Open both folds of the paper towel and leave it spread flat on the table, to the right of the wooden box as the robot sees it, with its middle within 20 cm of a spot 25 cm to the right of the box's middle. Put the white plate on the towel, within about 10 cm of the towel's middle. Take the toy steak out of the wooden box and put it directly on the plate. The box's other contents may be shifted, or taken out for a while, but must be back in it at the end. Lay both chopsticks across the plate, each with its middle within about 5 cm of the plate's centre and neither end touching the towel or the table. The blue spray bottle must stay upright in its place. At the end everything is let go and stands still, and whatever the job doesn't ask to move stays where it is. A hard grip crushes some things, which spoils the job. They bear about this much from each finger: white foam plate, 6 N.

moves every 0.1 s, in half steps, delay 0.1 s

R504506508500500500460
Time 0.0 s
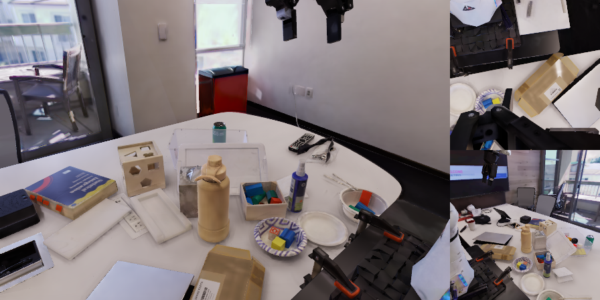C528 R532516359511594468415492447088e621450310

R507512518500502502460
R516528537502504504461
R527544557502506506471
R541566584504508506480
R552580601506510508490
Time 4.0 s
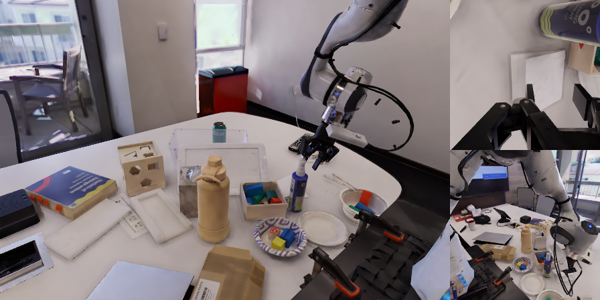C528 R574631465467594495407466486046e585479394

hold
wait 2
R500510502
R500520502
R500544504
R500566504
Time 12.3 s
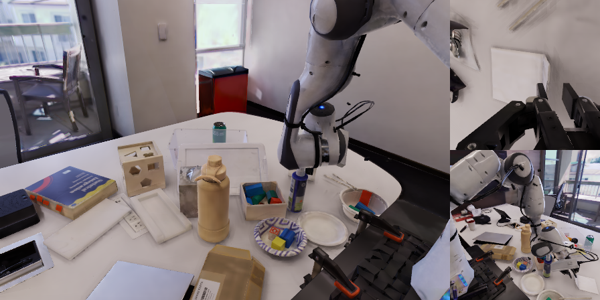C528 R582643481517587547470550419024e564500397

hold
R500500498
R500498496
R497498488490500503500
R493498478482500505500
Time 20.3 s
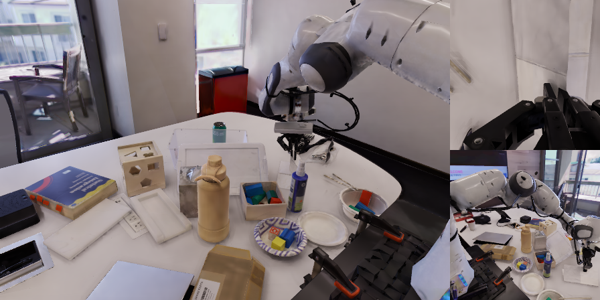C528 R570643504510599498405510531008e563519401

R476474507515494561492
R510484499518498565492
R532488492518500567492e630438533
R549494489520502569492e650452532
R559494487520502571492
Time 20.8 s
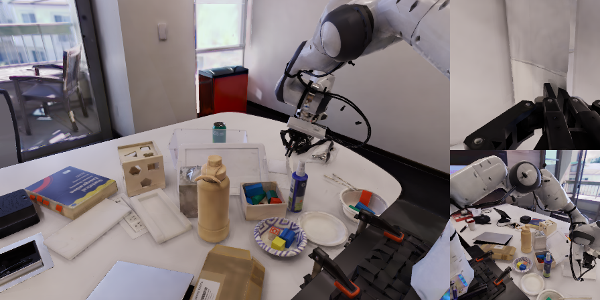C528 R566641504472596507408471526008e576509405

R567500486522504571492
R569506486520504571492
R565512486518504565492
R562516493517504561492
R550520501515506547492
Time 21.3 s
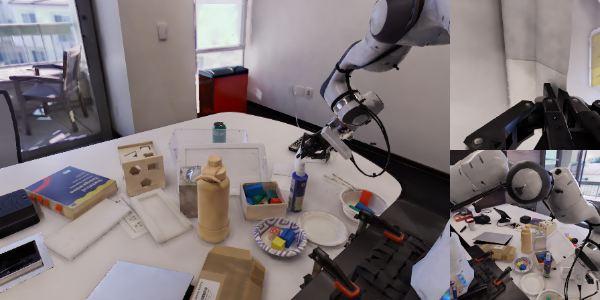C528 R576641500435574517429432520008e603507409

R539524508512506535492
R523522517507506522492
R513518523505506512492
R511514525502506508492
R513512523502506506492
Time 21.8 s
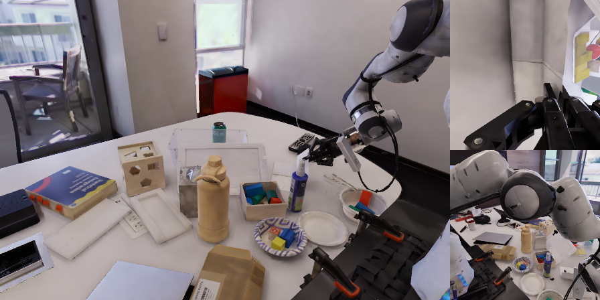C528 R579642497423561520441421516008e614512409

R519514521502506504492
R523516519500506504492
R523516515
R519514511
R510508507
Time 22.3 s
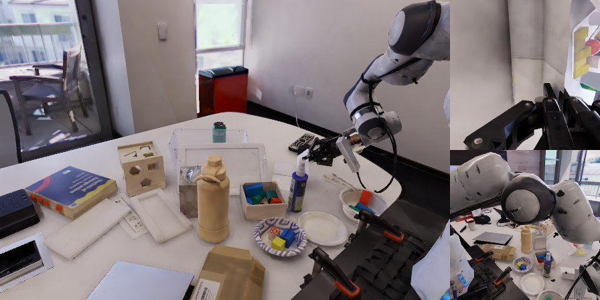C528 R581643500422559522443419516008e615514409

R502502504
R498496502
R498494500
R498494498
R498496496
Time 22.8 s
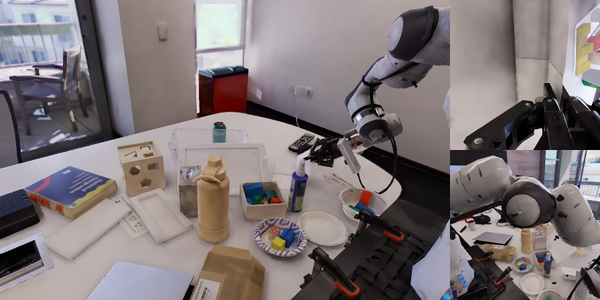C528 R582644501422559523444419516008e615516409

R498496496
R498496496
R498496496
R498496496
R498496496
R496496496
R494496496
R488498499
R482498501500498500492
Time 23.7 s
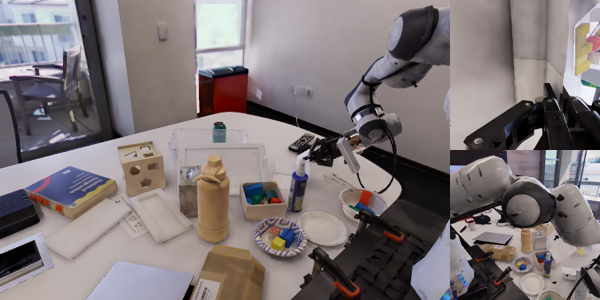C528 R581644501422558522444419517008e615516409

R474498505
R470500508500496500492
R471500512
R473502514502498500492
R481504513
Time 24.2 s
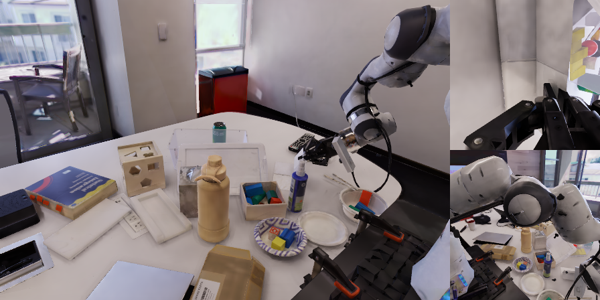C528 R576643501421558521445418516008e613516410

R489506513
R497508512
R503508514
R505508514502500498517
R505508514502500498517
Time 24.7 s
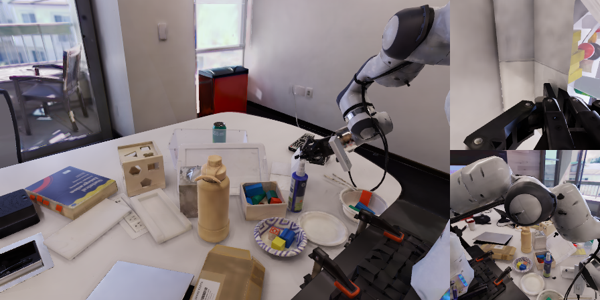C528 R573642501420557520445418515008e612516410

R505510512500500498516
R505512510500500498508
R504512508
R502514504
R502512502
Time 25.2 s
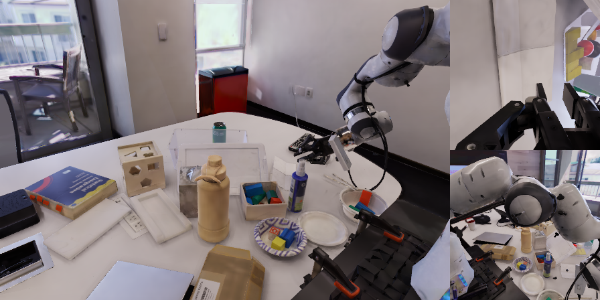C528 R573642503420557521445418515025e612517410

R502510502
R502504502
hold
hold
R506500498
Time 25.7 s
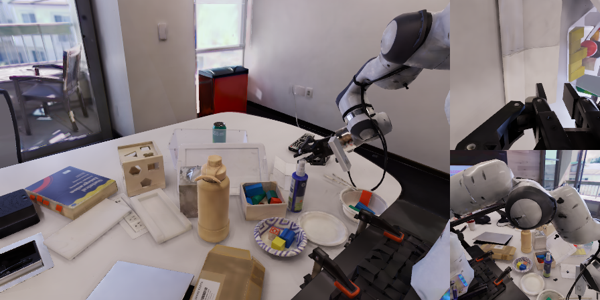C528 R573644503421557520445418515025e612519410

R510502495
R520506493498500494500
R528508490497500490500
R537512486497500486500
R541512484495500482500
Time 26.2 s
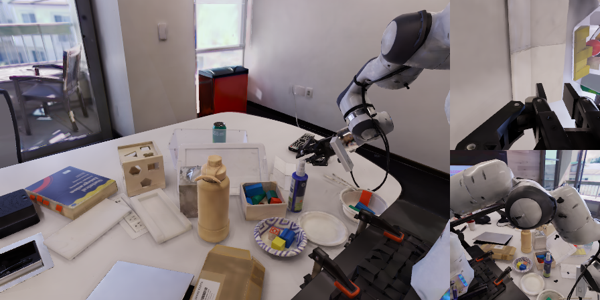C528 R577645503423561520441421515025e612519410

R543514482495500480500
R545514479493500478500
R539512478493500478500
R535510476493500480500
R525504477495500484500
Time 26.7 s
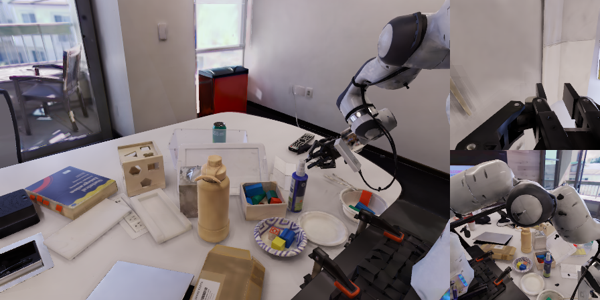C528 R585650502431570518432428517025e610519410

R519500477495500488500
R511496477496500494500
R507492478
R505490480
R503488480
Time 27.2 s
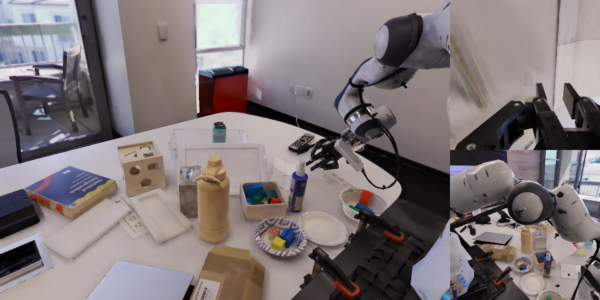C528 R588652502435574517428433518025e609518410

R501488480
R501488480
R501490484
R501492488
R500496494
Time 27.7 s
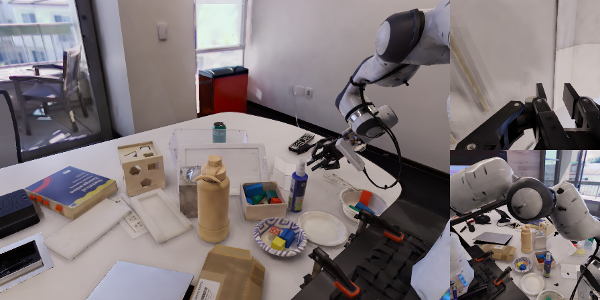C528 R588651499435574517428433519025e609516410

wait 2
R500504502
R500504504
R500504504
R498504504
R498504504
R498504504
R498504504
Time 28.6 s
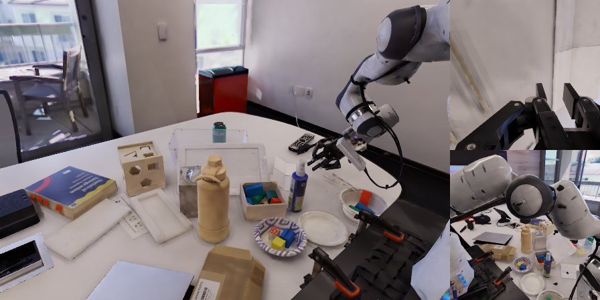C528 R588650498435574516428433520025e608515410

R492504502500500494475
R486504501497500488475
R468506494494498472478
R453506487490498461487
R437502478483500445500
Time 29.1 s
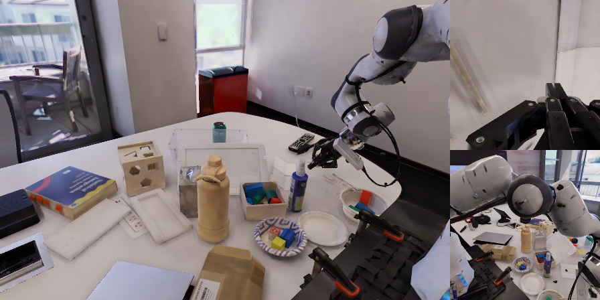C528 R586652499440579516423438518002e604514410

R424496470480500435500
R426496472481502439500
R433500476485504445500
R457510482488506463500
R479522487493506474500
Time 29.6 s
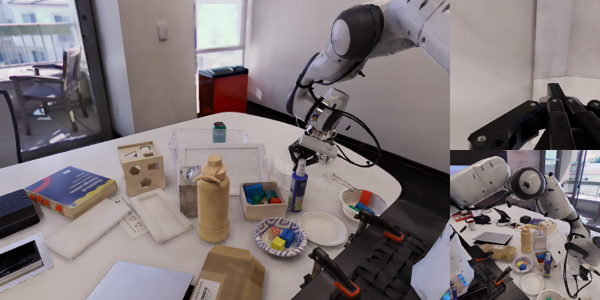C528 R570653496472596507406471519000e580512407

R502532494493508486500
R514538499496508492500
R514536505496508496500
R509532512498506498500
R503526514
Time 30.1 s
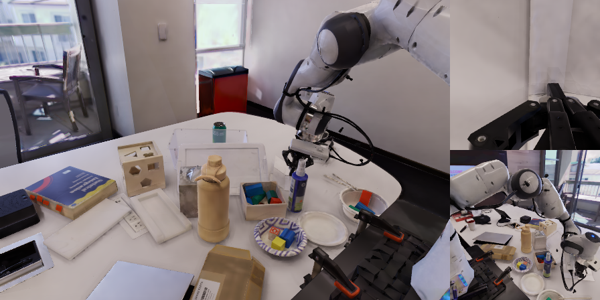C528 R568657494480598504404479520000e573514405

R501520514
R501516512
R501514510498506502500
R504514508498506502500
R508512508498506502500
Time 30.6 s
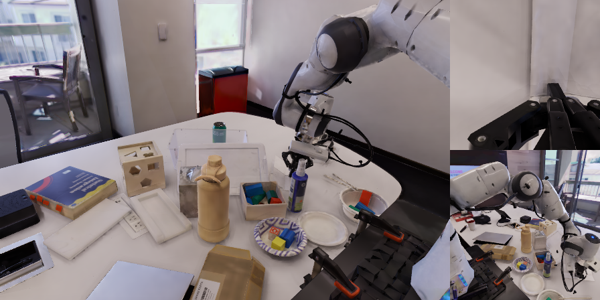C528 R568658494480598505404480520000e573516405

R516512505498506502500
R522512503498506502500
R532512500
R538512496
R542512492
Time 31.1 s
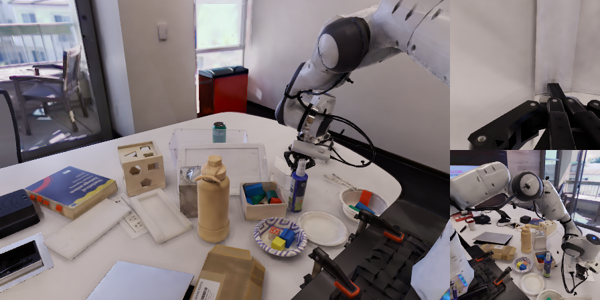C528 R571658495480598505404480521000e574516406

R543512488
R543512484
R545512479
R500500500500500500500
R500500500
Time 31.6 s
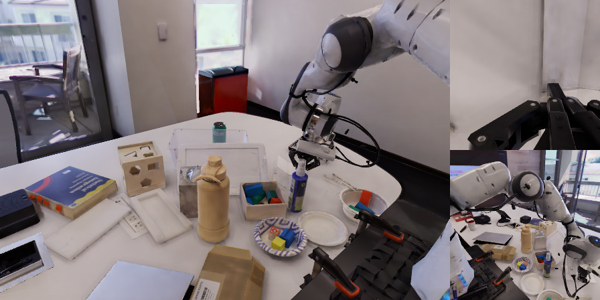C528 R575658495481598505404480522000e576516406

R494500500
R494500498
hold
hold
hold
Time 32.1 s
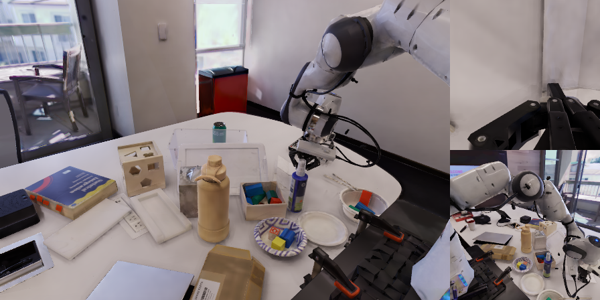C528 R575658495481598506404480521000e576516406

hold
R500500500
hold
R504502498
R506502498
R512502497
R518502497
R524502497
R530502496
R532502496
R534502494
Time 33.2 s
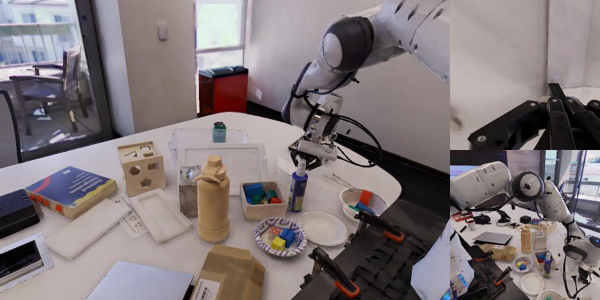C528 R577658495481598506405480522000e577516407

R534500494
R532500494
R528498494
R526498495
R520496495
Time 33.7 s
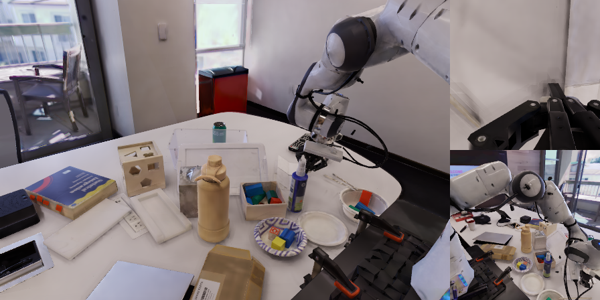C528 R582659495481598506405480523000e579516407

R516496495
R510496495
R508496496
R506496496
R506496496
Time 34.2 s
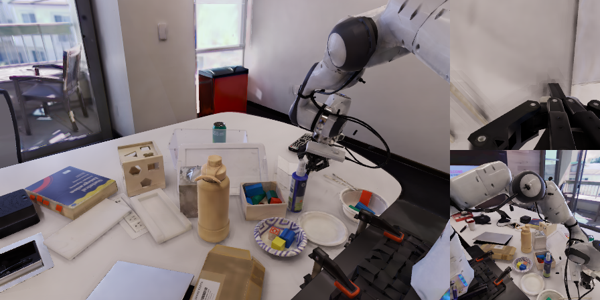C528 R584659495481598506405481523000e580516407

R506496496
R502496496
R500494496
R496494496
R494494498
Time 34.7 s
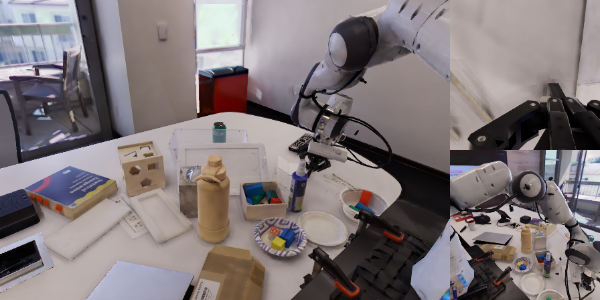C528 R585659495481598506404481522000e580516408

R494496498
R496498498
hold
hold
hold
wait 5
